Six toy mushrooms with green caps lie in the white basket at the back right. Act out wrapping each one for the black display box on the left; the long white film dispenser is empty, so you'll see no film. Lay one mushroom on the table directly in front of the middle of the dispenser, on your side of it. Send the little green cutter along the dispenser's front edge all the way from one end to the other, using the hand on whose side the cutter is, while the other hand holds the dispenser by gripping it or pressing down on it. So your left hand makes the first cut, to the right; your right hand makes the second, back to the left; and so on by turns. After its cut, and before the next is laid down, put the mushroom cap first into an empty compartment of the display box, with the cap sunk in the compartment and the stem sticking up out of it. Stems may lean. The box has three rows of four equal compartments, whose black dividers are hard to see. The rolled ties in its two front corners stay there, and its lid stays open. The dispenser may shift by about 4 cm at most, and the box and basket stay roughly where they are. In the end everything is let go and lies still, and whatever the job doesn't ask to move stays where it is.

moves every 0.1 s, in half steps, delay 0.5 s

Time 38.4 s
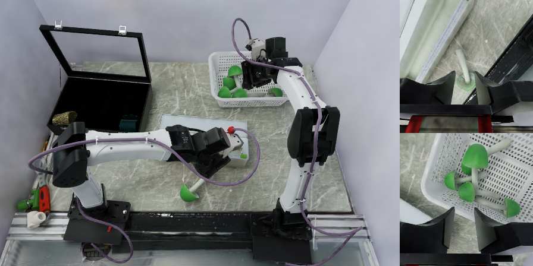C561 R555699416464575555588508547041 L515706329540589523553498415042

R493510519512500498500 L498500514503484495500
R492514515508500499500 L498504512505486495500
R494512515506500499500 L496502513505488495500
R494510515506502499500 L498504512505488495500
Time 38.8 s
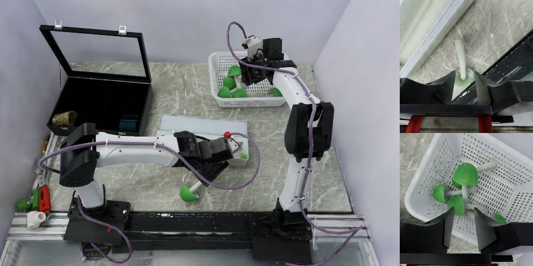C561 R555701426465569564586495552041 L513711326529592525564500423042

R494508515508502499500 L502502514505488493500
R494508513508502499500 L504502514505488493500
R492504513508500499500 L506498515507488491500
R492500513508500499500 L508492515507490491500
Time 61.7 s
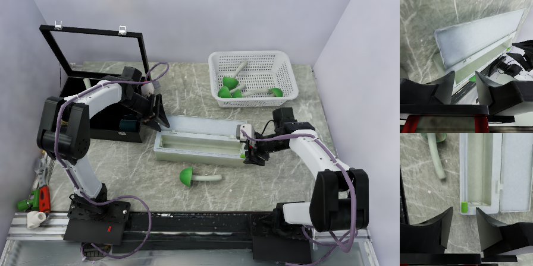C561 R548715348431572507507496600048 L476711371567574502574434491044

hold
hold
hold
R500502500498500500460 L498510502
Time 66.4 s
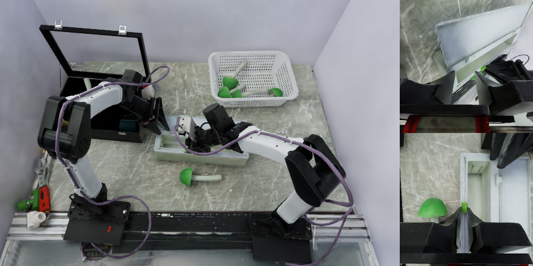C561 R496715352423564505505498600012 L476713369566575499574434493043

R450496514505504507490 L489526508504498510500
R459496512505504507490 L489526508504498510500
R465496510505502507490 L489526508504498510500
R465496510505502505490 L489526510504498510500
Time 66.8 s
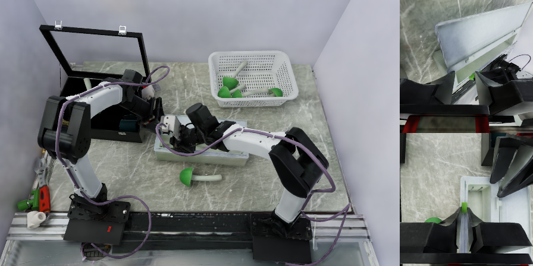C561 R484715353422562504504499600012 L476713369566575499574434493043

R467496509505502505490 L489526510504498510500
R469496509505502505490 L489526510504498510500
R471496507505500505490 L489526510504498510500
R471496507505500505490 L489526508504498510500
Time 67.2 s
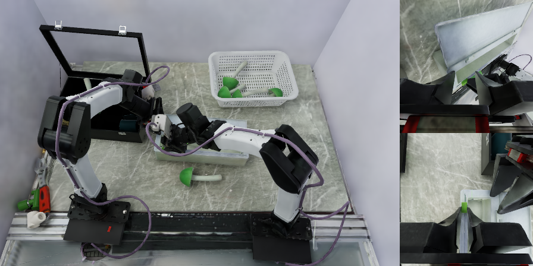C561 R477715353421561504504499600012 L476713369566575499574434493043

R475496506505500505490 L489526508504498510500
R481496507505500505490 L489526510504498510500
R487496508505500505490 L489526508504498510500
R489496508505500505490 L489526508503498508500
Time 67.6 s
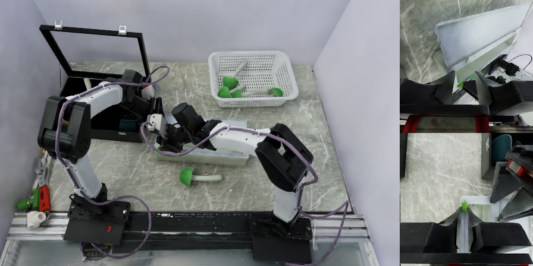C561 R473715354421561504504499600012 L476713369566575499574434493043

R489496506505500505490 L489526508504498510500
R489496506505500505490 L489526508504498510500
R489496506505500505490 L489526508504498510500
R491496507505502505490 L489526508504498510500
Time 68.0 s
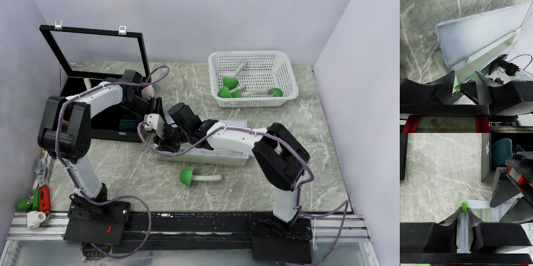C561 R471715354421561504504499600012 L476713369566575499574434493043

R491496507505502505490 L489526510504498510500
R491496506505500505490 L489526510504498510500
R491496506505500505490 L489526510504498510500
R491496506505500505490 L489526508504498510500
R491496506505500505490 L489526508504498510500
R491496506505500505490 L489526510504498510500
R493490505505500505531 L494496511504498510500
R495484505505500505531 L498466514503498508500
R499478504503500506527 L501438516504498510500
R505480495 L503438516503498508500
R515454490 L505446505
R522426488 L503466491498502502500
R530398485 L502470488
R530398485 L503470493
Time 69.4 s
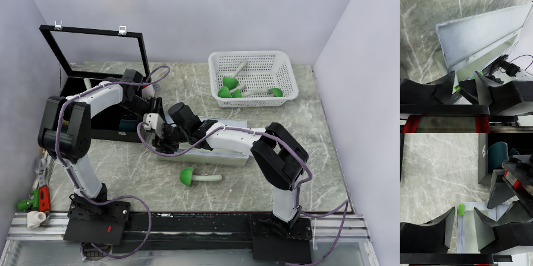C561 R470714356420559507505495600040 L475712370565576499576435492043

R554404483 L506466499502502500500
R580426479 L508464501
R601442474491498497500 L508462501504504499500
R588464468489496496500 L508466501
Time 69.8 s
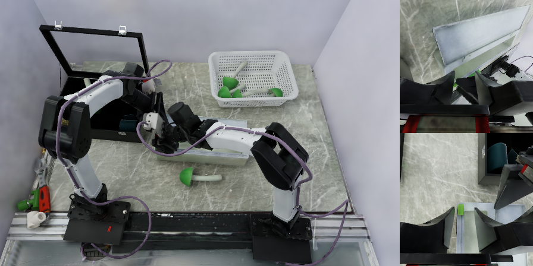C561 R470713356420560507505495600041 L475709371562578499578438491043

R592478465483498495500 L508466501
R594488465475500496500 L508468499504502499500
R585500464473500496500 L508468499
R583484485474510500500 L510466500506504499500
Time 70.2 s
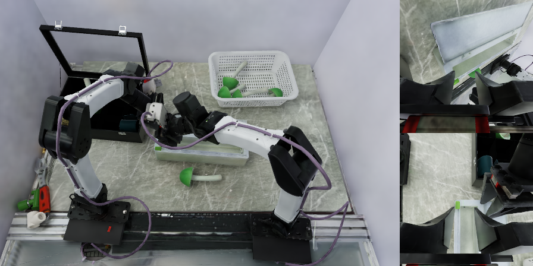C561 R475700358418557510506492599041 L476708370561579498579439491043

R571472499475516506500 L510464500506504499500
R561472499475516506500 L509464503506504499500
R561472515473524510500 L508466501506504499500
R558470521472528513500 L508466499
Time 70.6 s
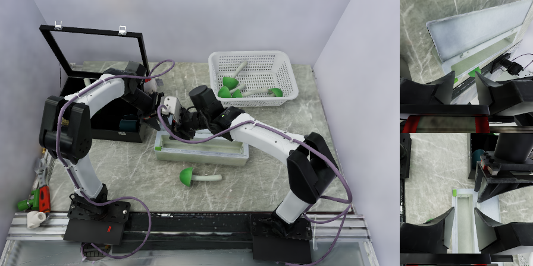C561 R486695359419557512509493599041 L476707369560580497579440490043

R547470515474524512500 L508468499
R548470525476526516500 L510466496504506501500
R546470533477528518500 L511462494506508501500
R537470527480522517500 L511462494506508501500
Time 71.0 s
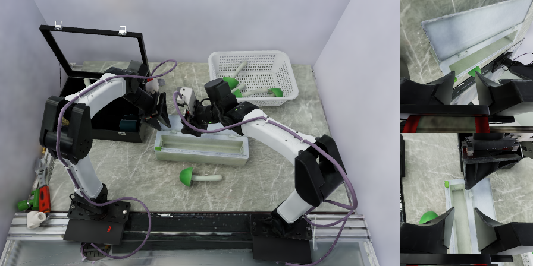C561 R495693365419556517519498598041 L477706369560580496579441487043

R540476536478526518500 L513464490507510503500
R539480540477528518500 L516464487507514507500
R529482532478524516500 L515464490509512505500
R537484541476528516500 L520468487509518507500
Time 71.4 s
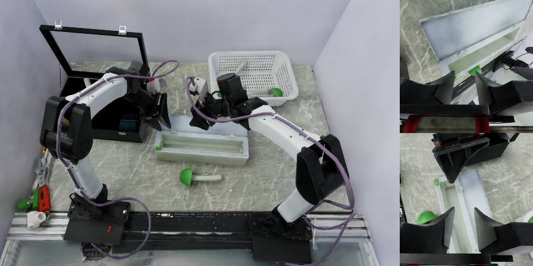C561 R502693372420555524533507594041 L478706368558581495580442485043

R539484544477530518500 L522476482509520509500
R532482537480524515500 L518474487509516509500
R542484546478530516500 L525476482511522508500
R542484548478532516500 L527480478512526512500
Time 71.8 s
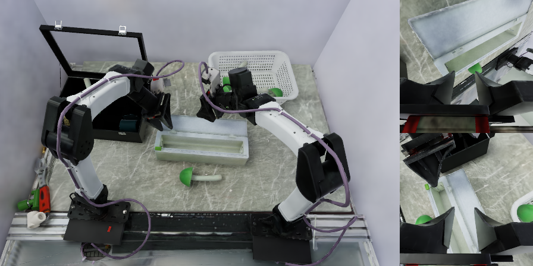C561 R509692380422552533546514587041 L480704367556583494580444478043

R534484537482526515500 L523480482510520511500
R544486546480532515500 L528482475510524513500
R546488549478534516500 L528482473510526513500
R537484541482528513500 L521482480510522511500
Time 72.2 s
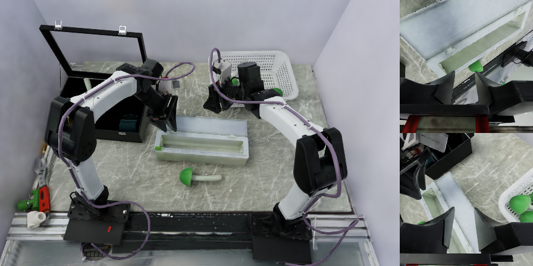C561 R516693389424551540558523578041 L483703364552585492579449467043

R542486548480532513500 L527480476512526510500
R546488549478534516500 L528482471512528512500
R537486541482528513500 L523480476510522511500
R546492545478532514500 L526480474512526512500
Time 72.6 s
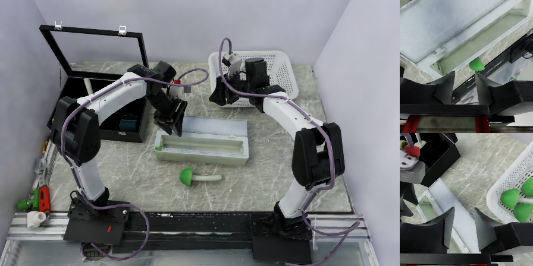C561 R521693396428550547566531568041 L487703360545589489577455454043

R548494547478536516500 L526480472512526514500
R538492536480530513500 L519480479510520511500
R547498541476534514500 L524480474510524513500
R550500547476536516500 L524482470510526515500
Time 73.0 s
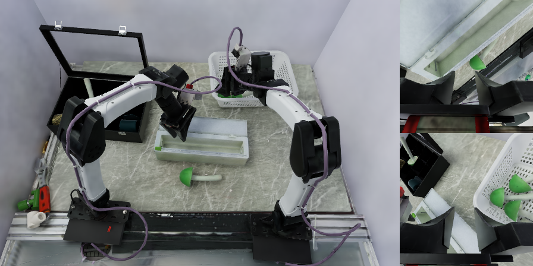C561 R527693406433550555574538555041 L492703357538592487572462441043

R540496536478530514500 L519480477510522511500
R548506537476534514500 L522484472512524510500
R551510539472536515500 L522484470512526512500
R541504530476530514500 L519482479512522510500
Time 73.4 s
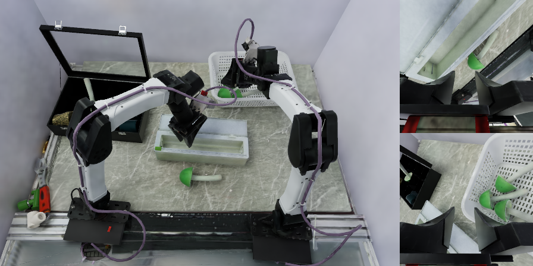C561 R533694414440550562579545541041 L497704352530594487564470429043

R548510535474534514500 L525486476512524510500
R552516536472536517500 L524490472512526512500
R541510528476530514500 L519486479512522510500
R548516533474534514500 L522492474512526510500
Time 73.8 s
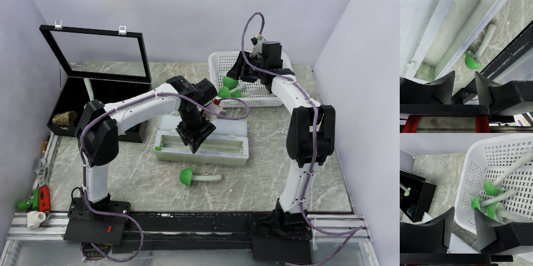C561 R539694423447551567582551527041 L501704348522597488555477420043

R552522532470536515500 L522496472512528512500
R543512528474532514500 L517492479512520510500
R548516533474534514500 L523496476512524510500
R552520532472536515500 L522498472514526512500
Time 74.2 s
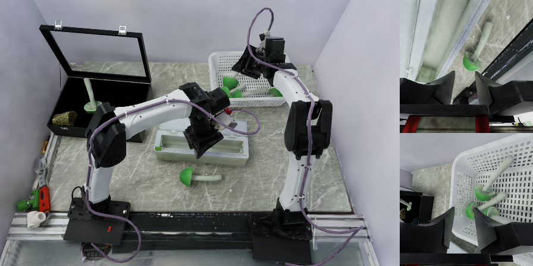C561 R546697432455553572582556511041 L506705344515598490544484411043

R541512526476530514500 L519494481511520508500
R539518526480528513500 L525502478511520506500
R533522517482524513500 L522504482511516504500
R528516522487522510500 L526504486511516502500
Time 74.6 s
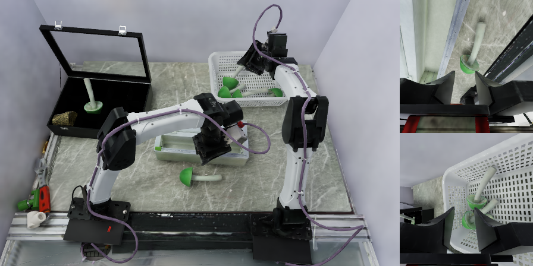C561 R552700441463556574580560495041 L510708339509599493531491405043

R522510511489516510500 L519496495508510499500
R514512500489512508500 L515498496506506499500
R509512493489508506500 L512498498
R507510493491506506500 L510502498504500497500
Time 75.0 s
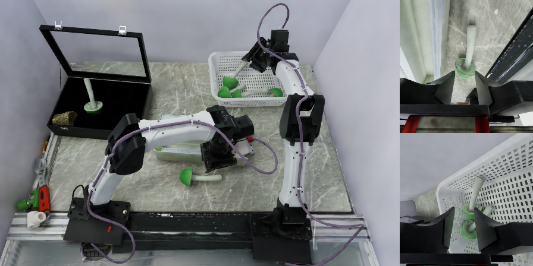C561 R557703449470558575576563482041 L514711335503600496518496402043

R505510495491504506500 L510506496
R505510493493504505500 L505508493502500500500
R505508495493504505500 L501510494
R503506493493504505500 L501510494500500502500
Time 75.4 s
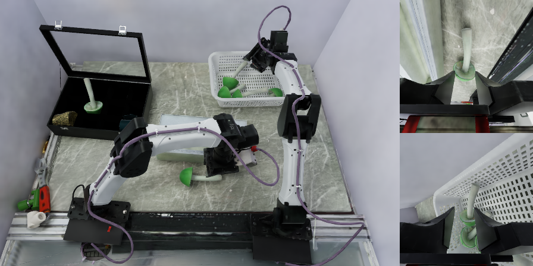C561 R559707452473559576573564476041 L515714332499600498511499401043

R503506495495504505500 L501510494
R503502495495504505500 L501504496
R503492495497504505500
R503486495497504505500 L500494498
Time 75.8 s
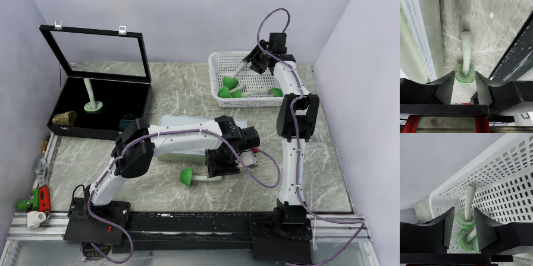C561 R559710453473560575573564475041 L517716332500600499510499401043

R503484495499504504500 L500492500
R503484493497504505500 L500492500
R503484493497502505500 L500492498
R503484493 L500492498
